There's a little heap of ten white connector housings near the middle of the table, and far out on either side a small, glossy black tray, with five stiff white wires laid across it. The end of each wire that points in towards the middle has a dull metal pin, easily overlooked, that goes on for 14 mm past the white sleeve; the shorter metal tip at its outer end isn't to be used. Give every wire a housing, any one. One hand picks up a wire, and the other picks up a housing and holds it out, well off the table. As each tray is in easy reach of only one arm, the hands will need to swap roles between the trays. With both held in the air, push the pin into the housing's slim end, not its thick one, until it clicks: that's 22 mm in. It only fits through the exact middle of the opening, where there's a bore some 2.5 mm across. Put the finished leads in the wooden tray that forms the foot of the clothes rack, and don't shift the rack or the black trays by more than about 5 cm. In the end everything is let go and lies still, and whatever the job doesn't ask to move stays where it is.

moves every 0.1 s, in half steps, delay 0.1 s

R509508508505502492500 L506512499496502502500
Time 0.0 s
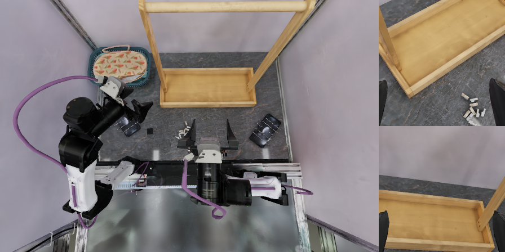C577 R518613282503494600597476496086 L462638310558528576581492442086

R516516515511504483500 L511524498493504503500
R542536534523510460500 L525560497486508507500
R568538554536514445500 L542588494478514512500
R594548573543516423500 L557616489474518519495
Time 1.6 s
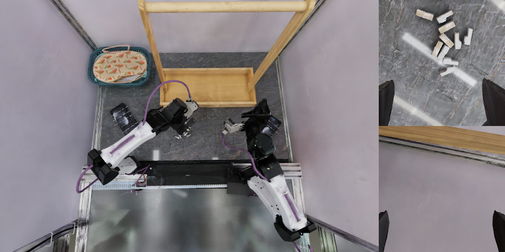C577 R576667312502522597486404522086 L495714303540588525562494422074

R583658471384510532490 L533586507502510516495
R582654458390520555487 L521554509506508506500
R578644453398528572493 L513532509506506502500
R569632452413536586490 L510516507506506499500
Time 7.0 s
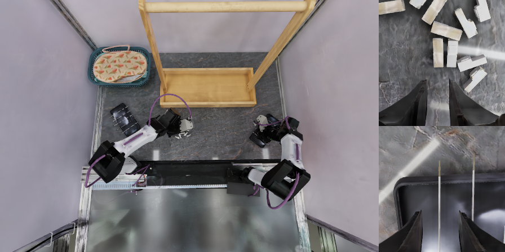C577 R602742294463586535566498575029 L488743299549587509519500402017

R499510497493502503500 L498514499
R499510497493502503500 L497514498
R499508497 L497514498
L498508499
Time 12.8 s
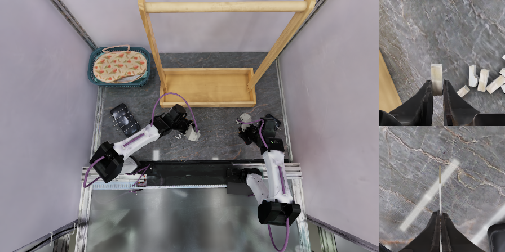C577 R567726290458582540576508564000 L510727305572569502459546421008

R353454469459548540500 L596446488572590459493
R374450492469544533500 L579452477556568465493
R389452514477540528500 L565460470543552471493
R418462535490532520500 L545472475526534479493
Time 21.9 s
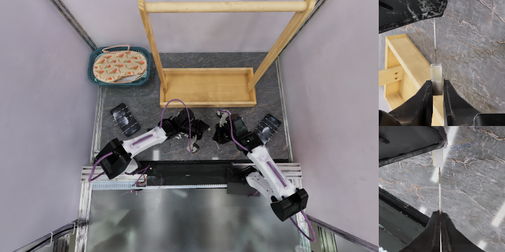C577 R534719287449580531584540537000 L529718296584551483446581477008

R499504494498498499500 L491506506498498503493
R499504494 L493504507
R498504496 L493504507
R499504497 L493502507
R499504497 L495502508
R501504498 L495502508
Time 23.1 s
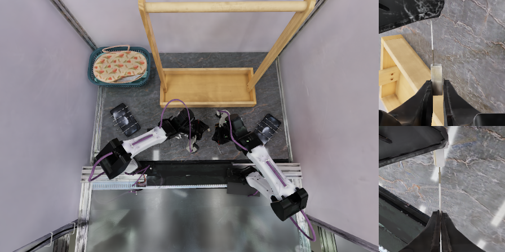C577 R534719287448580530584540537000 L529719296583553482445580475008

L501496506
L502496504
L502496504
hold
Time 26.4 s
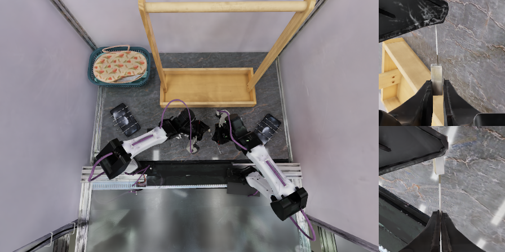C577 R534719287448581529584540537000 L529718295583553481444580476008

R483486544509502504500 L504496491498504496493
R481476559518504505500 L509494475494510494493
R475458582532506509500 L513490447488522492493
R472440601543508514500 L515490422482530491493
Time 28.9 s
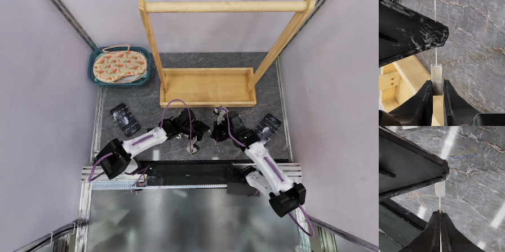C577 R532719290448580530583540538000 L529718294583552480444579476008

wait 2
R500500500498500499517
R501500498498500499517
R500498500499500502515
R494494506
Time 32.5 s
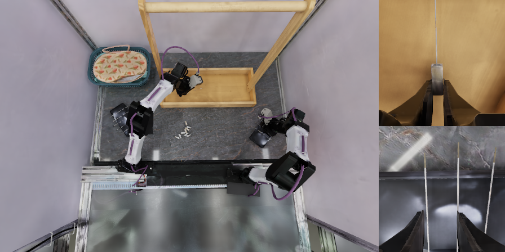C577 R608738302465588533563496577026 L500744358547587515532499405008

R483512482495498508500 L492520495498496503493
R490508486494500506500 L491520492497496505493
R494504491 L491522492497496505493
R497502493 L491520492495496504493
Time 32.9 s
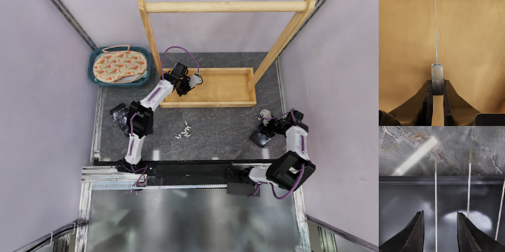C577 R606740301461587532563500578026 L500744359547587516533500406008

L494514494
L498506496
hold
hold
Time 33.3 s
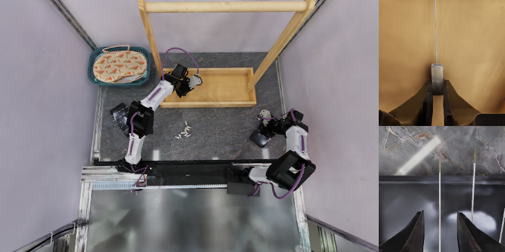C577 R606740300461587531563501578026 L499746358546588515534499406008

hold
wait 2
L500498500500500500514
L500498500500500500514
L500498500500500500512
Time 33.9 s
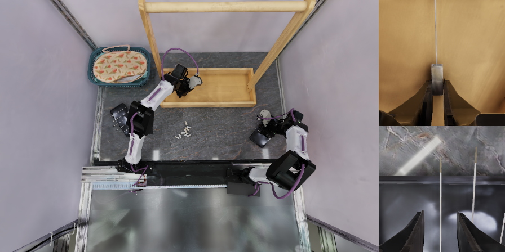C577 R606740300461587531563501578026 L499746358546588515534498406009

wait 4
L501484503504500498500
L501470503507500497500
L504434505513500494507
L506400506519500489507
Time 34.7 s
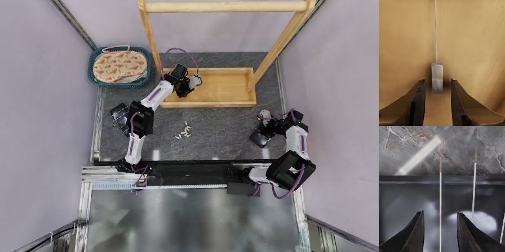C577 R606740300461587531563501578026 L499747358546588515534498406021

L508362495519488489511
L508332484517476489506
L507340452502450497505
L504364421484430502500
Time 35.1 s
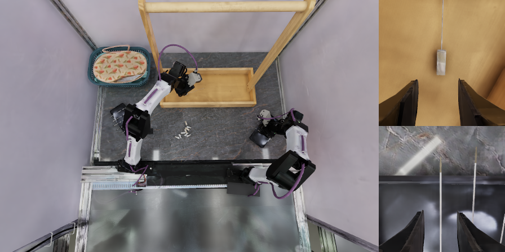C577 R606740300461587531563501578026 L498734358546586523541502409033

L507400390473408509500
L505422375467390514500
L495454368473376516500
L488476371482366517500
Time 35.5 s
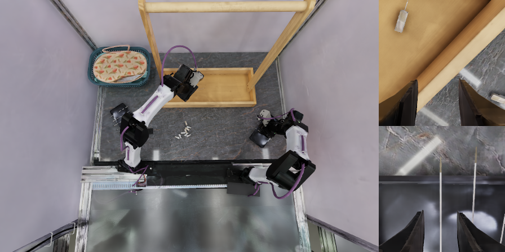C577 R606740300461587531563501578026 L500724345534590527568496427034

L485510376498364513500
L482542381510362514500
L483562398525376509495
L492566424538390503495
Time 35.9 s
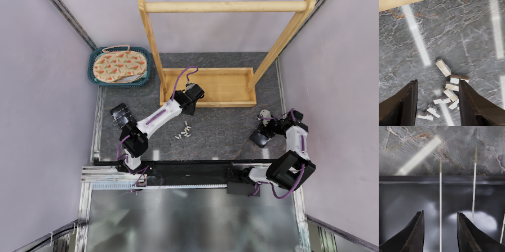C577 R606740300461587531563501578026 L500730321502595530599503484033

L496552459543416497495
L503534488544436491500
L507508512536458488500
L507494522528474490500
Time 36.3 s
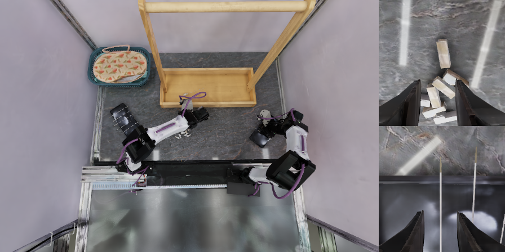C577 R606740300461587531563501578026 L498743309484592537598509518028

L506482520522486493500
L502480516517492496500
L497480508514496500500
L494480506511498502500
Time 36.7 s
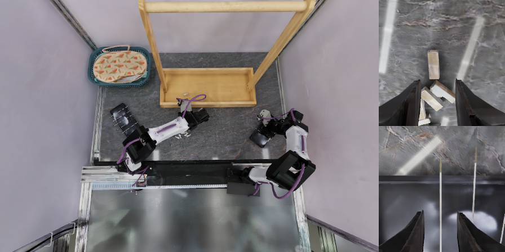C577 R606740300461587531563501578026 L500744311484589542595502530028

L493480503511500502500
L492480502509500504500
L493482503508502503500
L496482502506502502500
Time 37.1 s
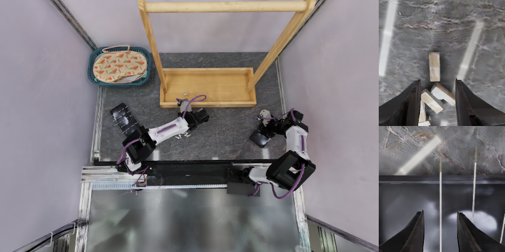C577 R606740300461587531563501578026 L499744311484588544595502531028

L496488502
L496496499
L495502497
L496504495
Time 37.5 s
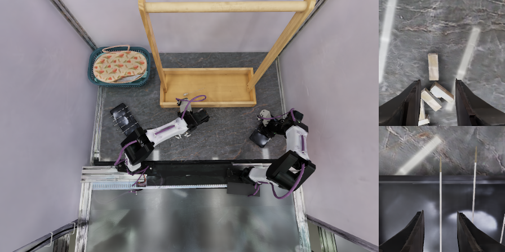C577 R606740300461587531563501578026 L499742312484587547595501531028

L496504495
L498504496
L499504497
hold
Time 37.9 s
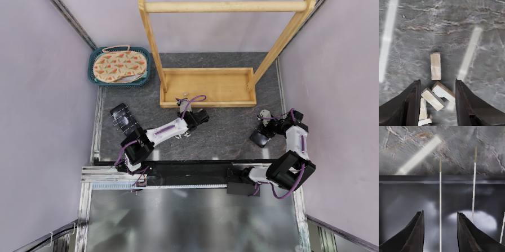C577 R606740300461587531563501578026 L499742312483587547595502531028

hold
L500504500
R500502500 L500506500
R500508500 L499510502
R497512501 L496514502
R497518501 L497520505
R501522503 L499524509
R503524507 L505526510
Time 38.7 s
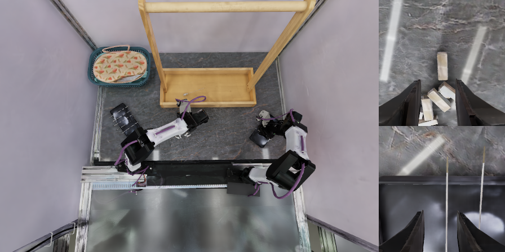C577 R605742299460587530563502578026 L498743311482587546595504530028

R503528509 L504528512
R503528509 L507528512
R503528509 L505530510
R503526507 L505528510
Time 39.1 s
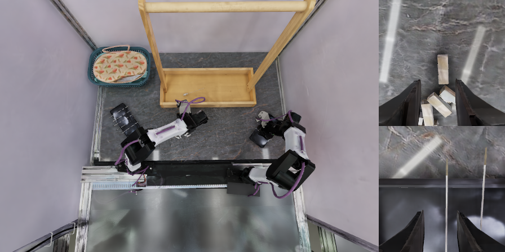C577 R605744299461587531563501578026 L498745311483587547596503529028

R501524506 L503528509
R501520506 L503526509
R501518506 L503524509
R501516506 L502522508
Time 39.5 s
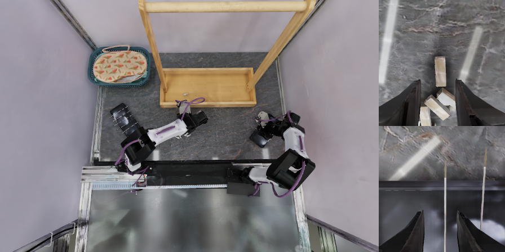C577 R605745299461587531563500578026 L498746311484587547596502529028

R499516504 L502522508
R501514503 L500522507
R501512503 L501520506
R501506503 L502512504
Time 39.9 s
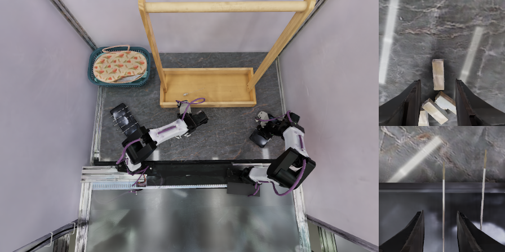C577 R605746299461587531563501578026 L498747311484587547596502529028

L501504503
hold
hold
hold
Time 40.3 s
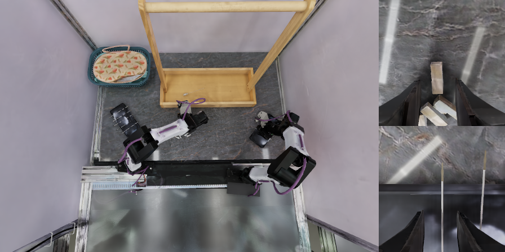C577 R606747300461587530563501578026 L499749312484587547596502529028

hold
hold
hold
hold
R500500500500500500474 L499500497500500500473
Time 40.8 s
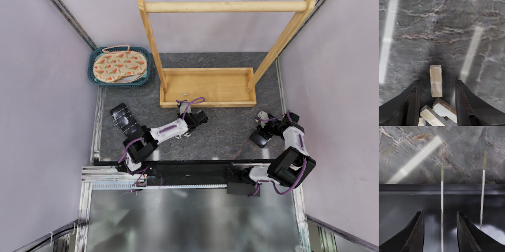C577 R606747300461587530563501578026 L498749312484587547595502530028

R500500500502500501474 L499500497500500500473
R500500500500500500484 L499500497500500500483
L499498497500500500493
L499500497500500500493
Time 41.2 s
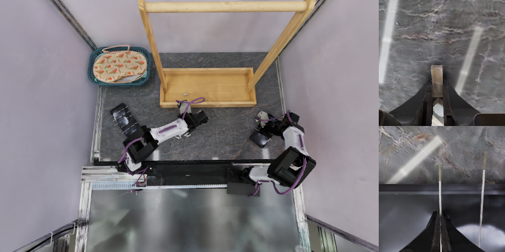C577 R606747300461587530563501578000 L499749312484587547595502530008

L499498497500500500493
R502490501504500498500 L501488498501500498493
R502482504508500495500 L502478501503500495493
R503458509515502491500 L508456503504504491493
R503434514523502486500 L513432506505510484493
R483416511525508488500 L523414505503532485493
R462410504523516491500 L530404505497554486493
R415428488509524508500 L534416503492584495493
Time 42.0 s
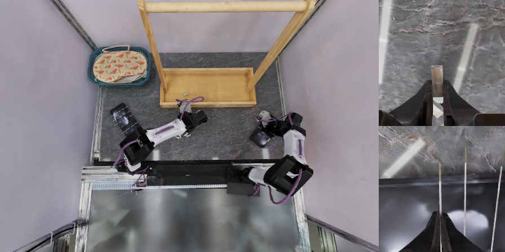C577 R607740301466586538564492576000 L500745312489587547597499526008

R383444474499532521500 L539430502487606501493
R359458463485538533500 L551436502493626500493
R347466453476544541500 L558434502498636496493
R344468451469544544500 L559434500508644491493
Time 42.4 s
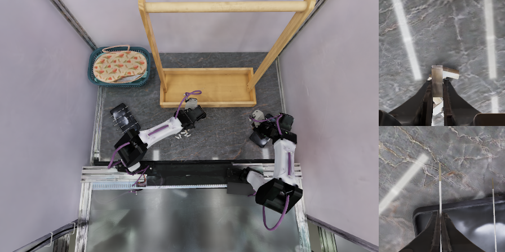C577 R588729299465582545572493569000 L502739310507592537598501478008

R343472448465544546500 L562426504517646485493
R344472446461542546500 L566420509527646477493
R346472447459540545500 L566420509535646472493
R354470457459536540500 L564424508542644468493
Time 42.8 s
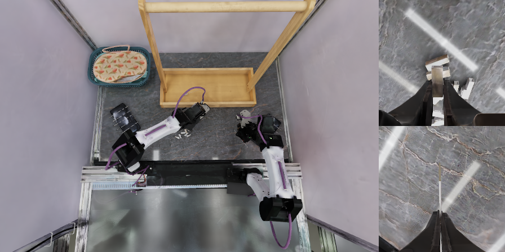C577 R563724292453580538579518558000 L507736308529593524564500423008

R363470466462534537500 L559432505548642467493
R385472490470532528500 L557436501554638464493
R400472511479528522500 L559434500561636458493
R425476530490524515500 L562430500568632451493
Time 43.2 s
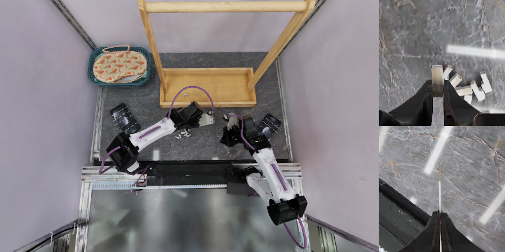C577 R543723283445580524580542544000 L511732306549586511506510401008

R442472546502518511500 L564426501574630445493
R461472546511514509500 L567422500581624441493
R470472543515510507500 L568418499586620437493
R479474536516506505500 L568418491584606437493
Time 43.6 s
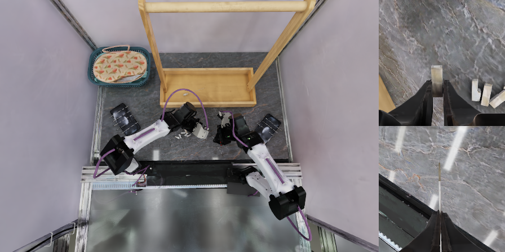C577 R535723285444580523581547534000 L515730305566575498455537419008

R482474531514504504500 L566418486578594439493
R486476529514502504500 L561422480564572446493
R487476527514500504500 L556424477551554454493
R488476526514500504500 L546430480536536464493
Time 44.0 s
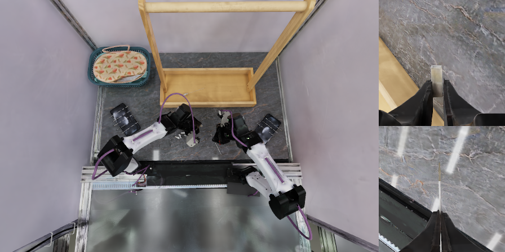C577 R534723285444580524582547532000 L520727303575565489439563452008

R488476526514500504500 L539434480524524470493
R490478522512500503500 L533440483515516477493
R493486515509500501500 L528448482510514480493
R497494508 L523452486506512483493
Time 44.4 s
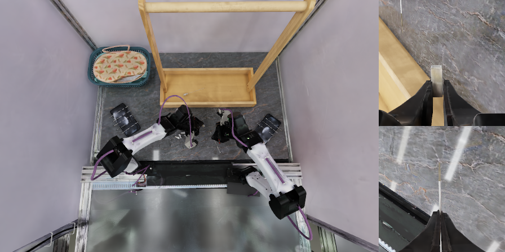C577 R533720288443577528581547535000 L523725302579560489440573467008

L522454488506510483493
L519454489506510483493
L519454489506510483493
L518458488504508486493
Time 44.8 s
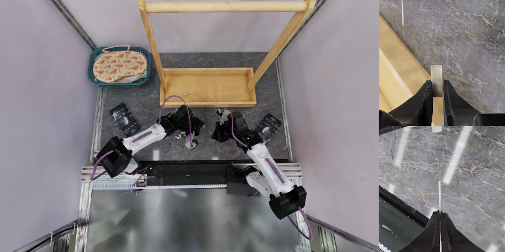C577 R533720289443577529581546535000 L524723302580558488441575468008

L513470492502506489493
L509486497501504496493
L504496501
L502498504
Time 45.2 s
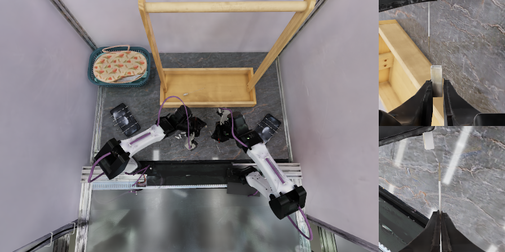C577 R533719289443577529581546535000 L525719300583554486444578472008

L501500506
L501500506
L501500506
L501500506
L501500506
L499502504
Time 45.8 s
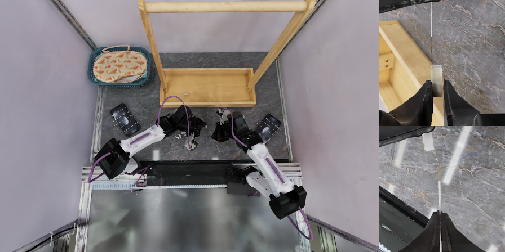C577 R533719289443577529581546535000 L526718300583553486445579472008

L499506502
L497508501
L497508501
R494500494500496500500 L497510493498500503493
R488500490500494500500 L497510486497502505493
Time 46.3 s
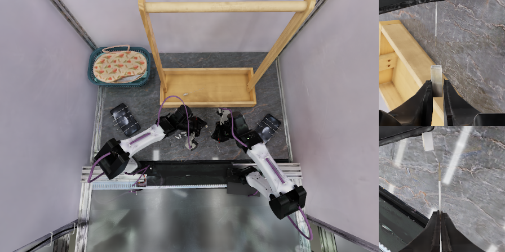C577 R533719289443577529581546535000 L526718300583553486445579472008

R488500490500494500500 L499508487
R491500492 L499506490
R498500496 L500504493
L501500496
